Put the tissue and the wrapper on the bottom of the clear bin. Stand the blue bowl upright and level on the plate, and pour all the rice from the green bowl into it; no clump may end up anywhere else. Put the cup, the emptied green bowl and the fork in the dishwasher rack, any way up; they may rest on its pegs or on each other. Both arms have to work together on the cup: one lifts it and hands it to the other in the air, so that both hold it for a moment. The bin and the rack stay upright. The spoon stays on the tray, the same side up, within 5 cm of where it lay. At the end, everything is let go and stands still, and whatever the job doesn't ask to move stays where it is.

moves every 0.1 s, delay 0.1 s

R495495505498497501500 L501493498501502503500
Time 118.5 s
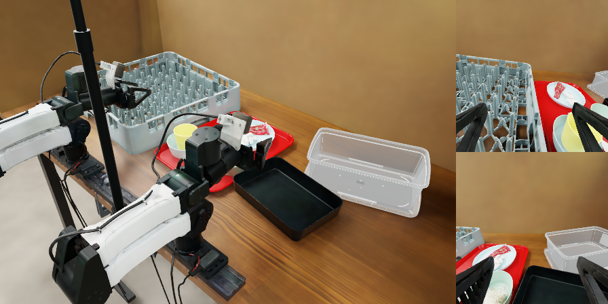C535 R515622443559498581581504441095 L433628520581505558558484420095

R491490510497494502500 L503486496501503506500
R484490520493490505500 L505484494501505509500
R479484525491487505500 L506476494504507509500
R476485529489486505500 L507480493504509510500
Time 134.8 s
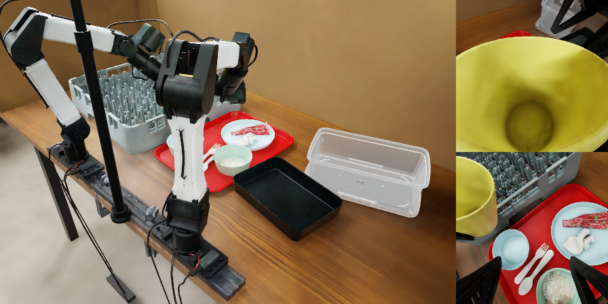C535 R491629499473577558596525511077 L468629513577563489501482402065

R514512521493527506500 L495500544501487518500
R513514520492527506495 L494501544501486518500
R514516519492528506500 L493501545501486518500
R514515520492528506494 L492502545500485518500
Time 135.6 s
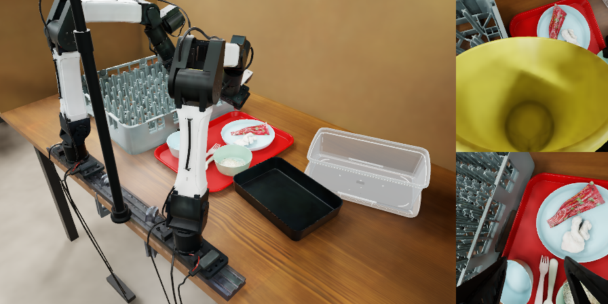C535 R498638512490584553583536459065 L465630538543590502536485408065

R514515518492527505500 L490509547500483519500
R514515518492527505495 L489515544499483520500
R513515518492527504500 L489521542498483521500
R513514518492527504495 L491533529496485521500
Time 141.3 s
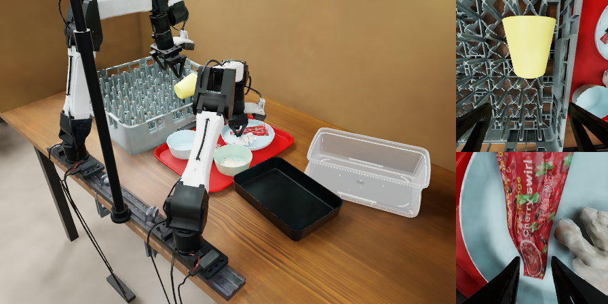C535 R508674526506599514510514402036 L452628551513599510564499424085

R500499500500501500492
R500499500500501500492
R501499500500501500492
R501499500500501500492
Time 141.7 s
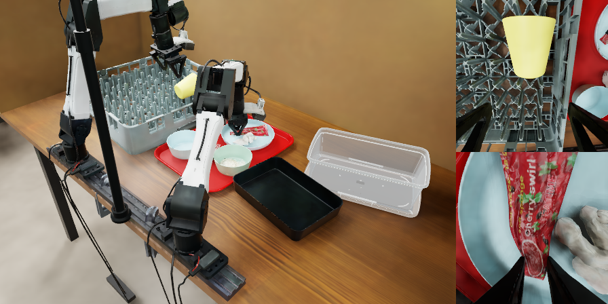C535 R508674526506599514511514402025 L452628551513599510564499424085

R501499500500501500492
R501499500500500500492
R501499501500500500492
R501499501500500500495
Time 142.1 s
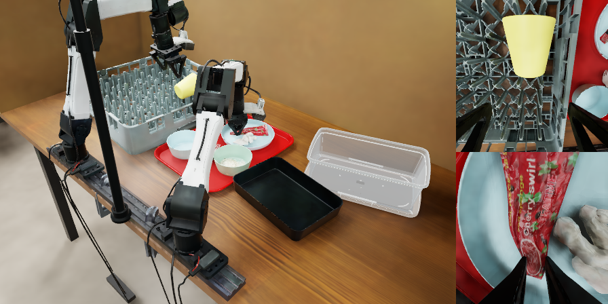C535 R508674526506599514510514401022 L452628551513599510564499424085

R501499501500500500506
hold
hold
hold
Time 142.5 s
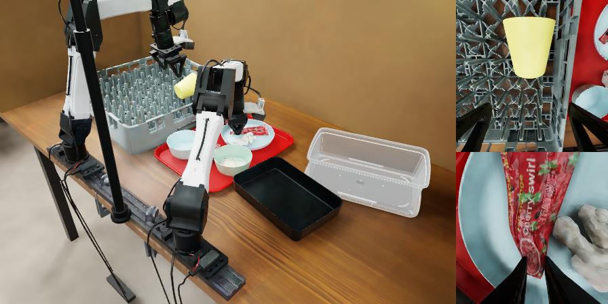C535 R508673526505599514510514401021 L452628551513599510564499424085

hold
hold
R501501500500500500506
hold
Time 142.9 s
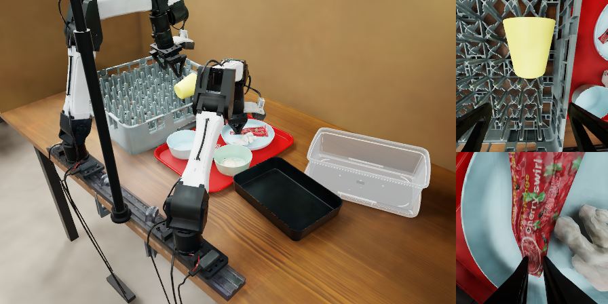C535 R508673526506599515510514402017 L452628551513599510564499424085

R501501500500500500506
hold
R501501499500500500506
R501501499
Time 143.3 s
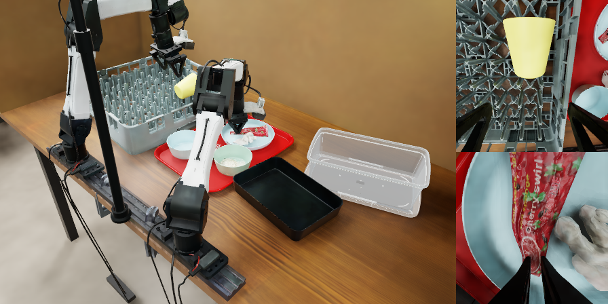C535 R508673526506599515510514402014 L452628552513599510564499424085

R500502499500500500506
hold
R500502499500500500506
R500502499
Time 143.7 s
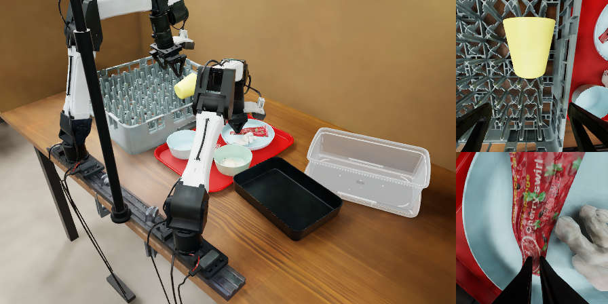C535 R508673526506599515510514402010 L452628551513599510564499424085

R500502499499500500506
R500502499
R500502499499500500506
R500502498
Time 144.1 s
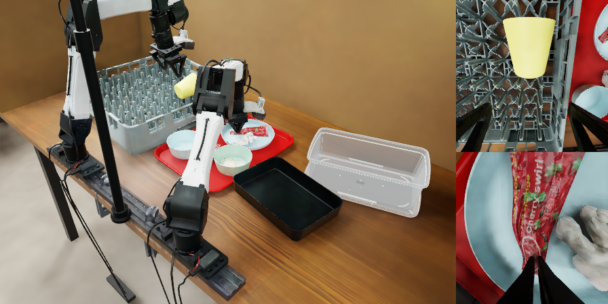C535 R508673527506599515510515402006 L452628551513599510564499424085

R500502498499500500506
R500502498
R500502498499500500506
R500502499
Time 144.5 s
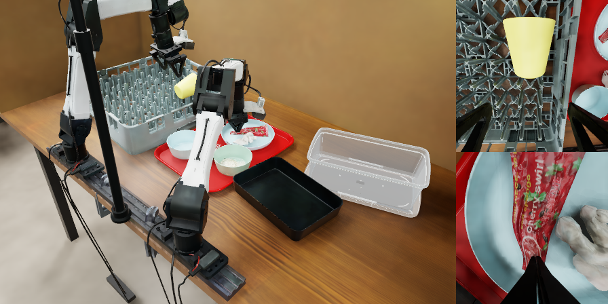C535 R508673527506599515510515402002 L452628551513599510564499424085

R500502499500500500506
R501502499
R500502498499500500506
R500503498
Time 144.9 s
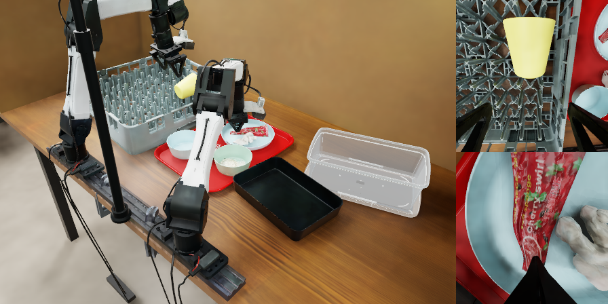C535 R508673527506599515510515402000 L452628551513599510564499424085

R501479503504500498514
R502456507509500496506
R502454508508501490509
R503452509508501485506
R502459510506501481522
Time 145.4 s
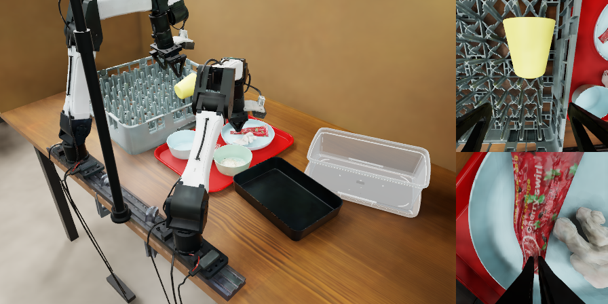C535 R509671526509598515511514402010 L452628551513599510564499424085

R501465510505501479518
R503469510505502480509
R506472509504502478517
R507475508503503475517
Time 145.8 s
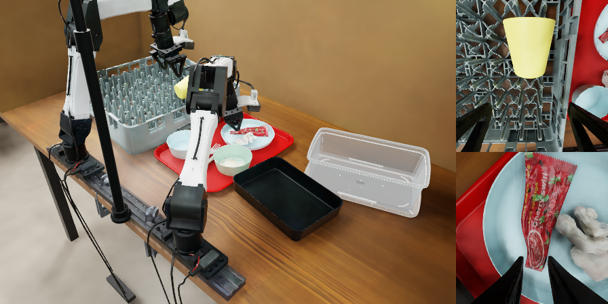C535 R507669527528595513514510401038 L452628551513599510564499424085

R507477508504502481508
R505480508504502487500
R506483506504502492500
R505484506504502495500
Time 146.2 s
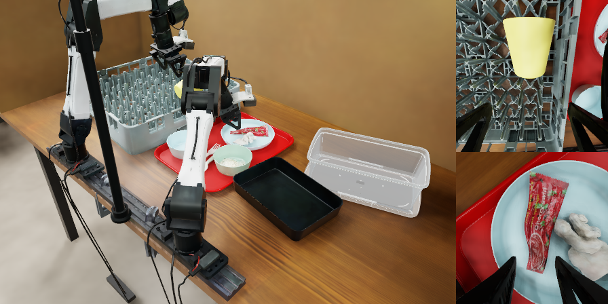C535 R508667528541591513515507401046 L452628551513599510564499424085

R503485507505501497500
R502485507505501497500
R501486507504501498500
R500487506504500498500
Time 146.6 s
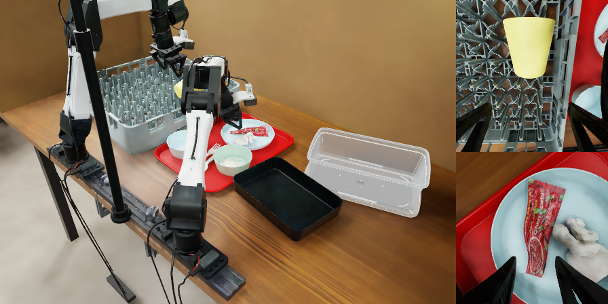C535 R509666528543589513514508401046 L452628551513599510564499424085

R499490504503500499500
R498496501
R498496500
R499496500
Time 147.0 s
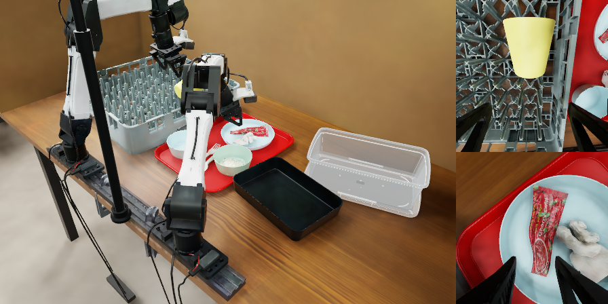C535 R509664529544589515514510401046 L452628551513599510564499424085

R499496500
R499496500
R500497500
R500497500
R500497500
R500497500
R500497500
R500497500
R500497500
R500497500
R500497500
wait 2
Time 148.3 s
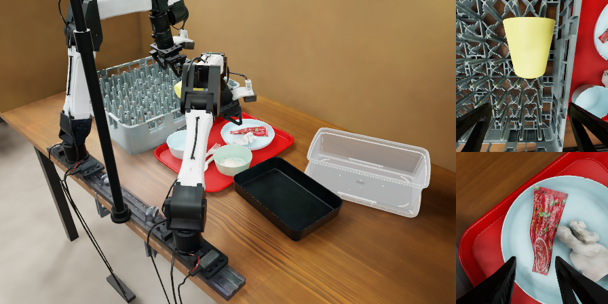C535 R509663530544588515514510402046 L452628551513599510564499424085

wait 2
R497509497498500501500
R495516496496500501500
R494519495496501501500
R494523495495500501500
R496527494494500501500
R497530493493500501500
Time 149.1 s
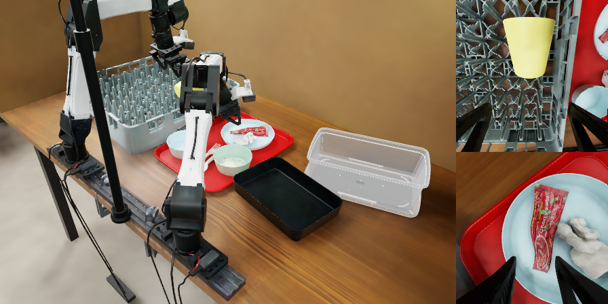C535 R508663530544589516514510402046 L452628551513599510564499424085

R498533492492500501500
R498536492492500501500
R498538491491500501500
R498541491491500501500
R498541491491500501500
R498538492492500501500
